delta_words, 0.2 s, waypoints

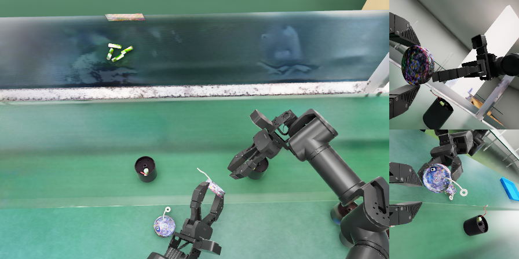R 127 1055 419, -69 59 -41, -13 46 88, 31. L 58 1061 365, 36 -9 93, 60 78 -16, 74. Camera 1210, 0 88 48, 100 0 0

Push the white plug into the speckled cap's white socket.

R right 16 down 7 away 15 tipaway 4 ccw 1 tipright 1 close 11 L right 2 down 5 away 13 tipnear 4 cw 4 tipleft 2 close 15
